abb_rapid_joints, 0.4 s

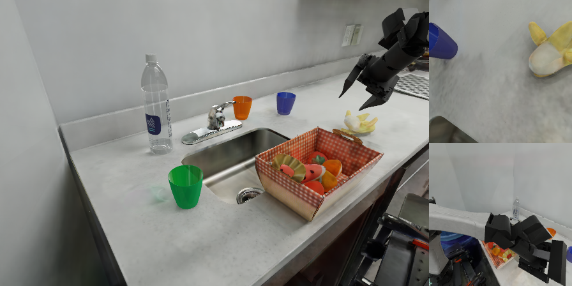R joints -36 103 92 -36 -3 36, 397 -250 165, 57 -35 -74, -81 -40 -43, 63. Camera 87 469 418, 69 -51 -50, -59 -81 1
MoveAbsJ [-36.5,103.4,91.7,-36.5,-3.2,36.4], vmax, fine, tool0;
g_MoveTo 63.1;

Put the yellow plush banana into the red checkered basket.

MoveAbsJ [-37.7,115.2,108.0,-50.5,7.0,54.1], vmax, fine, tool0;
g_MoveTo 63.0;
